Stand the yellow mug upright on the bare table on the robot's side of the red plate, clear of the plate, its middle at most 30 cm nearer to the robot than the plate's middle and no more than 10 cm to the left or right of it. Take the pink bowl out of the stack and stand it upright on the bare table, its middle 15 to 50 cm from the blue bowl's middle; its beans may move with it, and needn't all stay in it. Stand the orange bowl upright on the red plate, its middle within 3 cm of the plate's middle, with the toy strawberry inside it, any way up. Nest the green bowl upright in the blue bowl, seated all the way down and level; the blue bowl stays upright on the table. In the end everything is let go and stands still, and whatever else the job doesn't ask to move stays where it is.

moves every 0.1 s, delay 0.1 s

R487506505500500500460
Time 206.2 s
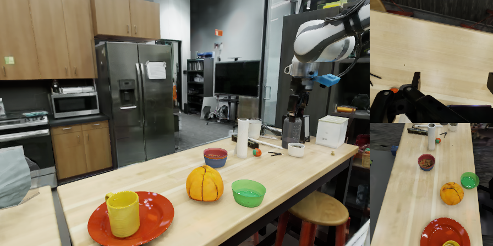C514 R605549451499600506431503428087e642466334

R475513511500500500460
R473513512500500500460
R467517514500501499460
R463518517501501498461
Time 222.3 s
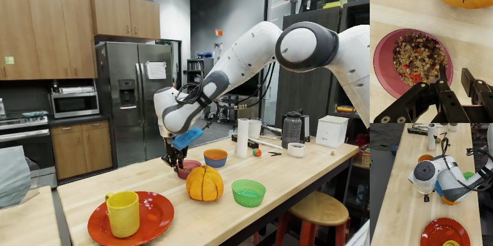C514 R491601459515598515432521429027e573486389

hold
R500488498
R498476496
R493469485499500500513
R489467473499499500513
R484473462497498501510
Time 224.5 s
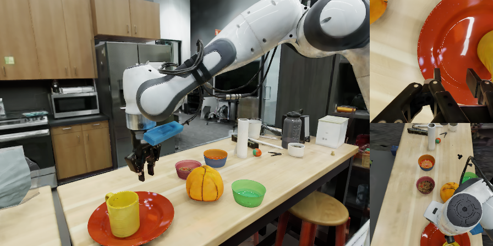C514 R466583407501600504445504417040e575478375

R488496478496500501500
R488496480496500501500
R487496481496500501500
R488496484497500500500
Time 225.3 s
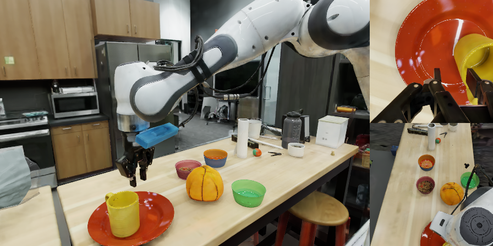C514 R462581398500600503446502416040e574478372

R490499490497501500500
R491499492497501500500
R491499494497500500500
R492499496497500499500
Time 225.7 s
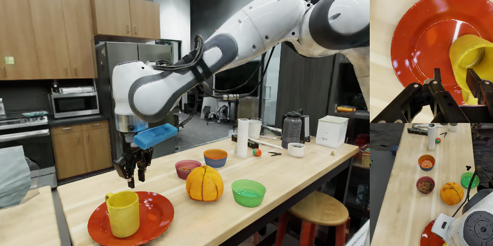C514 R462581396500600503446502416040e574478372

R492500497497500499500
R493500497497500499500
R493500497497500499500
R493501498497500500500
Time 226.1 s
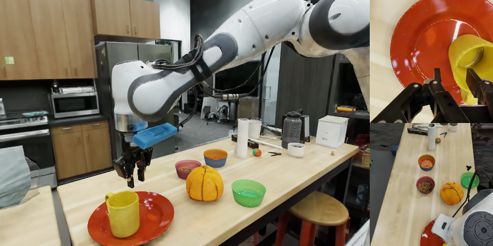C514 R461581395500600502445502416040e574478372

R494502499
R496503500
R498502501
hold
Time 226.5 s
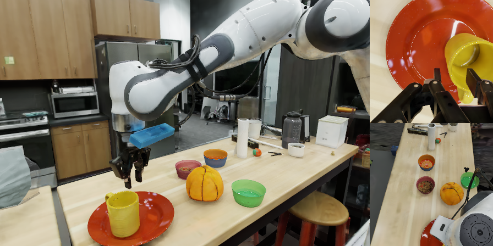C514 R459581395500600500445500417040e573480372

hold
R502499501
R502499500
R502499500
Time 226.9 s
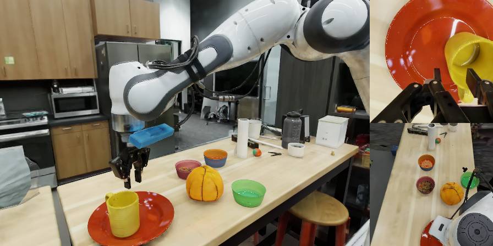C514 R459581395500600500445500416040e572480373

R502499499
R502499500
R502499500
R502499500
R501508499
R500516498
R500521498
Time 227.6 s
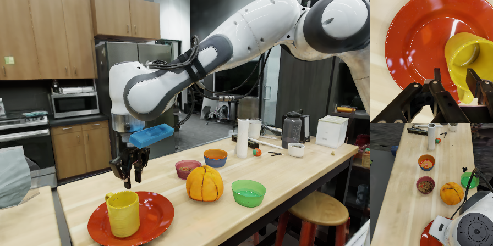C514 R460583395501600500446500416040e572480373

R497523498
R495522498
R494519499
R494517499
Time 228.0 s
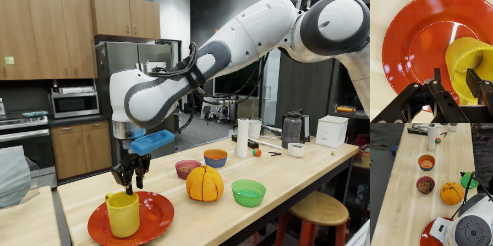C514 R460587394501600499446500416040e571481373

R495515499
R495514499
R495514499
R495512499
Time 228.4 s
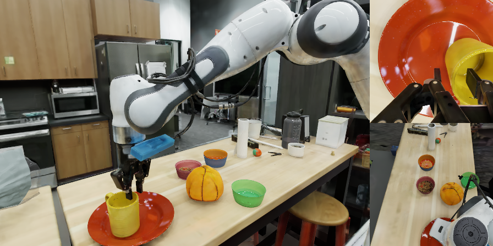C514 R460590394501600499446499416040e570482374

R495509500
R495507500
R495505500
R495505500
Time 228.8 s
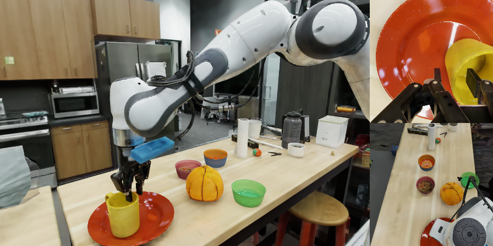C514 R460591394501600498446499416040e569483374

R495505500
R497505500
R498504500
R499502501
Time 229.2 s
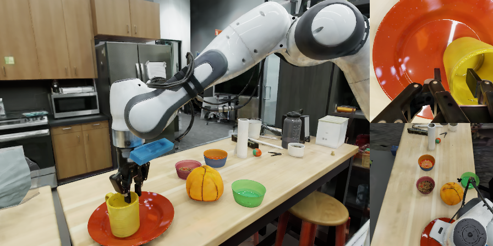C514 R459593393500600499446499416040e569483374

R500500502
R501499503
R501499502
hold
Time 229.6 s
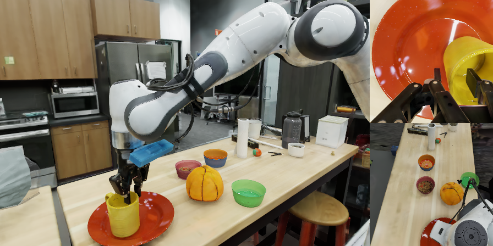C514 R458593394500600500446500416040e569483374

hold
R500499500500500500460
R500499500500500500460
R500499500500500500464
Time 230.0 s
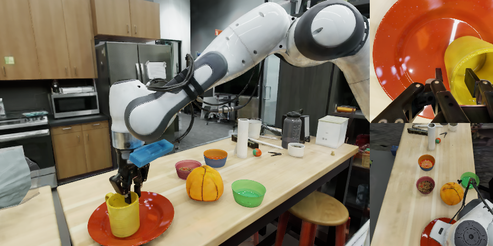C514 R458593394500600500446500416026e569483374

R500499500500500500473
R500499500500500500483
R500499499500500500490
R500499499500500500490
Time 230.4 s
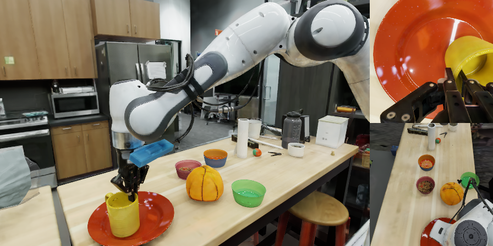C514 R459593394500600500446500416010e569483374

R500489499500500500490
R500479499
R500466499
R501454500
R502460500
R502471499
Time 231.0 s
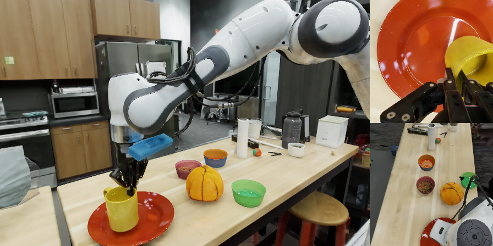C514 R458585394499600501446501416010e570482373

R503484498
R502492497
R502494498
R502494498
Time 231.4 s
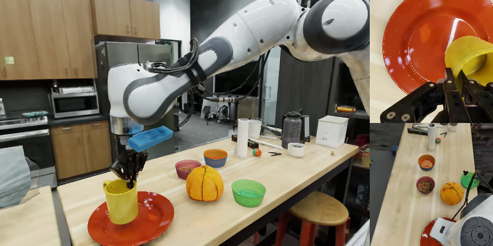C514 R458583394499600502446501416010e572480372

R501494498
R500494498
R499495498
R500497499
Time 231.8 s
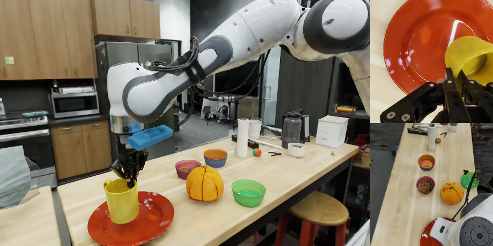C514 R459582394500600501445501416010e572480372

hold
hold
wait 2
R515500495499504500490
R529500490499508500490
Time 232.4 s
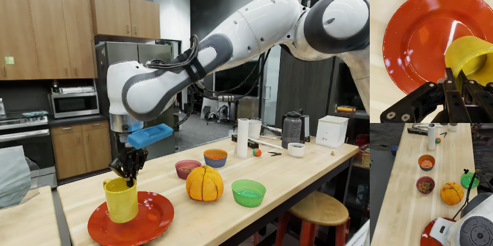C514 R459581394500600500445500417010e573479372

R532500490500509500490
R539498487501515500490
R543498486501520501490
R536499488502518502490
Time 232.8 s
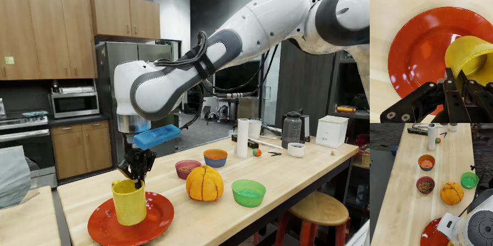C514 R468581390502600498436500424010e578475370

R539499488502519502490
R543499486502522503490
R535499488502518503490
R538498487502520503490
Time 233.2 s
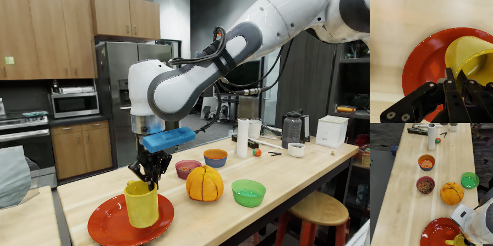C514 R478581386502600499423501436010e586470367

R541498486502522502490
R533498489502518502490
R536498488502520503490
R539497486502522503490
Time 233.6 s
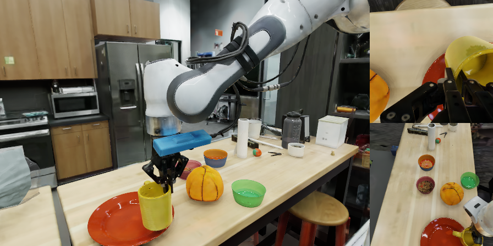C514 R488581383503600499413502451010e594466363

R532498489501519503490
R536500488501517503490
R537502487502516504490
R531503490502513504490
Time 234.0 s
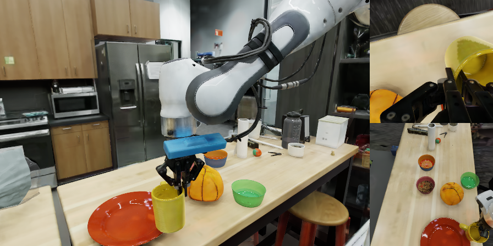C514 R499581379503600499406503467010e602463360

R526510491502509504490
R519515492501505503490
R512515494501504503490
R506516496501503503490
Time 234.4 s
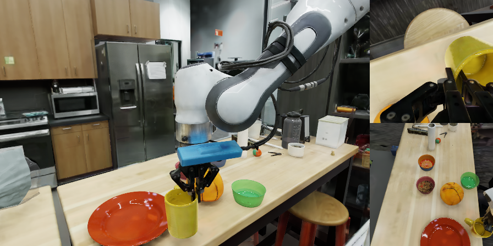C514 R506585377503600499404503472010e607462358

R500515498501502503490
R497514498501502503490
R495514499501502503490
R494514499501502503490
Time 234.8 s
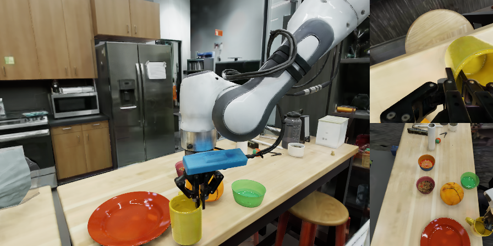C514 R508589376502600499404502473010e607462358

R494514499501502502490
R494513500
R493513500
R493511500501501502490
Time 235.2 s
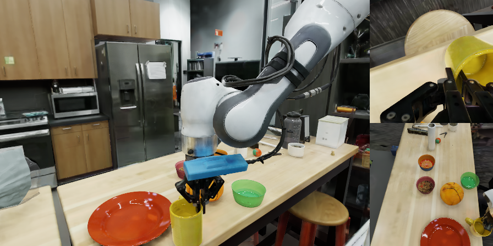C514 R508592376502600499404502473010e605462359

R493509501501501502490
R494506501502501503490
R494504501502501503490
R494503501502501502490
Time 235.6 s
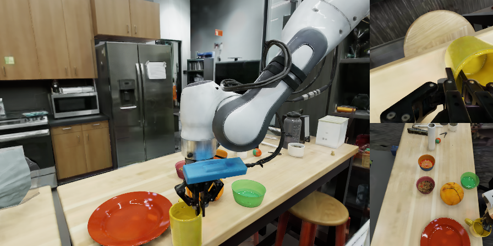C514 R508594376502600499404501473010e604463359

R495502501
R496502501
R497502501
R498502501
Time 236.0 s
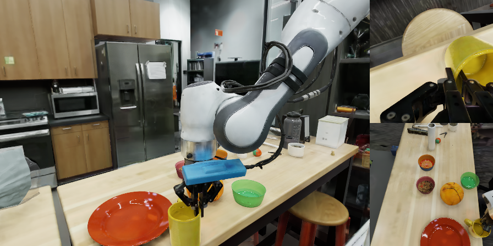C514 R507594376500600500403500474010e603463359

hold
hold
R500500501500500500525
R500500501500500500525
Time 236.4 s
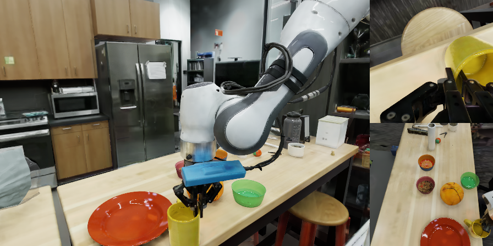C514 R506594376500600500403500474011e603463359

R500500500500500500524
R501500500500500500515
R502500499500500500506
hold
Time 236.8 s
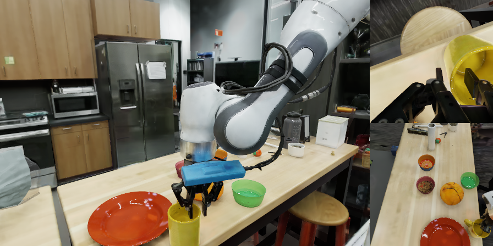C514 R506594376500600500403500474035e604463359

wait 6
R501484500
R501468500
R502460508500500499491
R503457514499500499491
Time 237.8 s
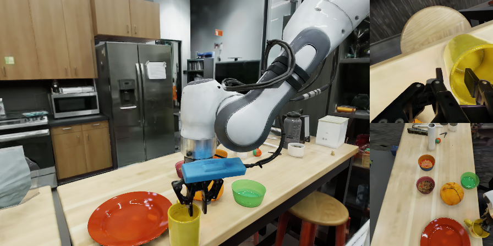C514 R506589377499600501403500475032e606462358

R504466527499500498494
R505477537498499498500
R505487540498498497500
R505494544498497496500
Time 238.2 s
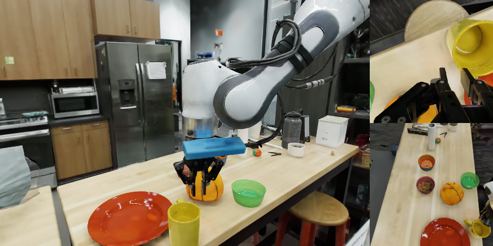C514 R508581386499600502403500477026e611461358

R504497546498497496500
R503499549499497496500
R501501539499497496500
R500502540499497495500
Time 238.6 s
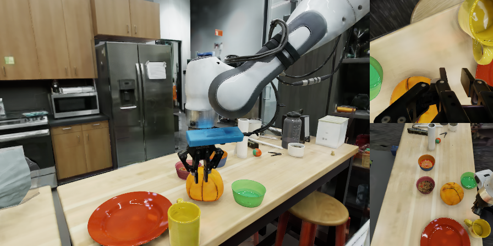C514 R510579398501600502403501477026e611461360

R500503543499497495500
R500502549499497495500
R499503541499497495500
R499503542499496495500
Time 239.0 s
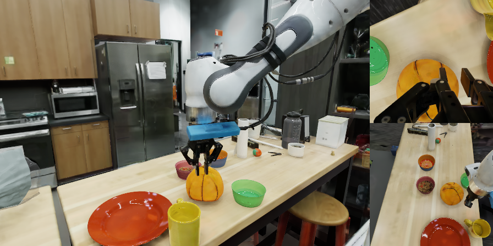C514 R512579410503600503403504478026e608462363

R499503544499496495500
R500503549499496495500
R500503541499497496500
R500504543499497495500
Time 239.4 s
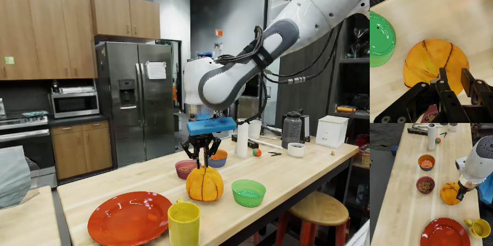C514 R513579422506600504403506477026e605463366

R500504545499497495500
R501503550499497495500
R500504542498497495500
R500504543498497495500
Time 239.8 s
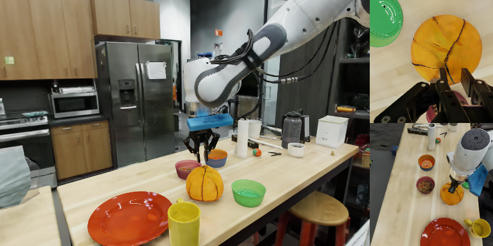C514 R514578433508600504403509478026e601465370

R500505545498496495500
R500505550499496495500
R500505542498496496500
R500508543498497496500
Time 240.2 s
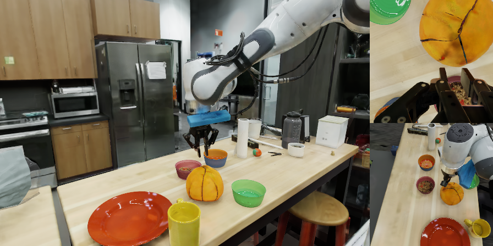C514 R516578446511599505403512477026e597467375

R500510545498497495500
R501511550498497495500
R500511542498497495500
R500514543498497496500
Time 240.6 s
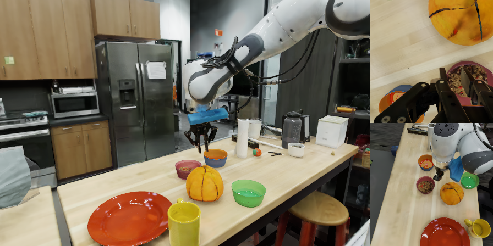C514 R517579457513599505403514478026e593470379

R500517544498496495500
R501519548499496495500
R500517540498497496500
R500519542498497496500
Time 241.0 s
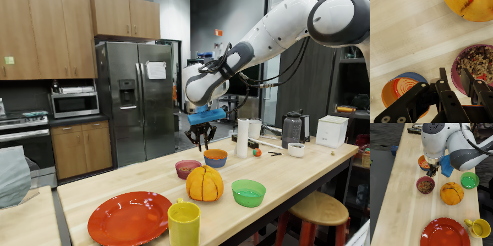C514 R518583468516599506404517478026e588474385

R501520544498497496500
R501520547498496496500
R501519541498496496500
R500518537497497497500
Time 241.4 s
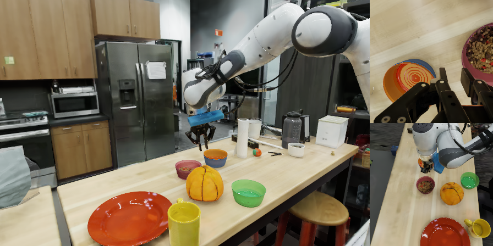C514 R519586479518598507404519478026e584479391

R500517532497497497500
R499515529497497498500
R499514526497497498500
R499513522497497498500
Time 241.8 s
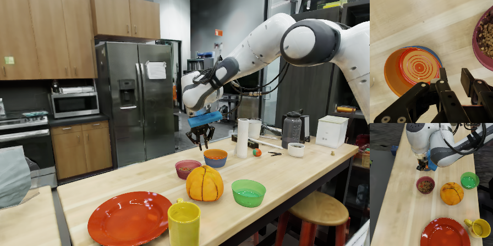C514 R520589487519598507405520478026e582484395

R499513518497497499500
R499512516497497499500
R500512514496497499500
R500511514496497499500
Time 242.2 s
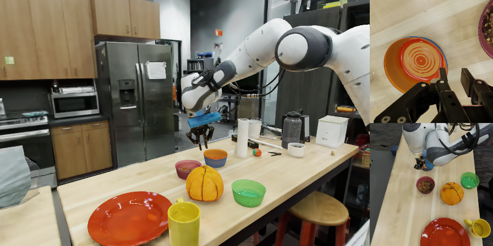C514 R520590491520598508405521478026e580486398

R500511514496497499500
R499511511496497500500
R499510508496497500500
R498510505496497500500
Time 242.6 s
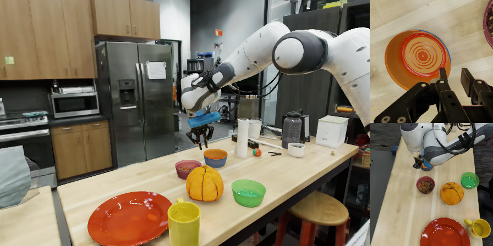C514 R521591493520598508405522478026e579488399

R498509503496497500500
R498509503496497500500
R499509502496497500500
R498508502497498500500
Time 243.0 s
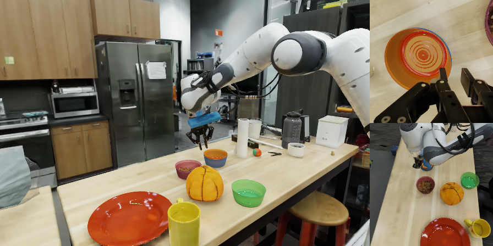C514 R521591494521598507405522476026e579489400

R498506502
R498503500
R498500499
R499499499
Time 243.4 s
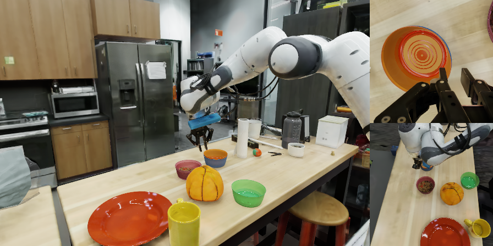C514 R520593495521598506406521475026e578491401

R500498499
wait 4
R501500498
R501500498
R501499498
R502505499
R503510499
R504513499
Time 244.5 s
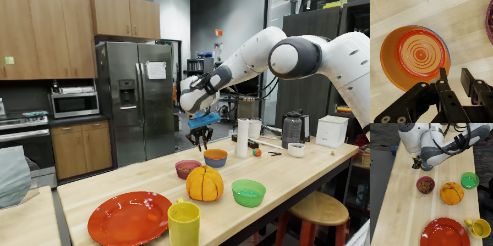C514 R520594494521598505406521475026e578491401

R503514500
R501514502
R500514503
R500515504
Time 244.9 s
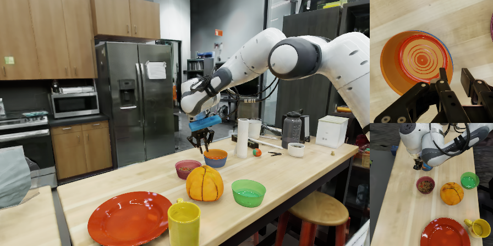C514 R522596493521598504406522475026e578491402

R500514504
R499511504
R498508504
R498506503
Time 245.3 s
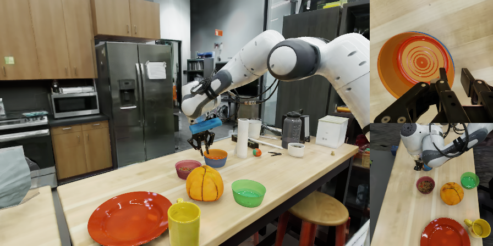C514 R522599494522598504406522475026e578492402

R498505503
R498504503
R498504503
R498504503
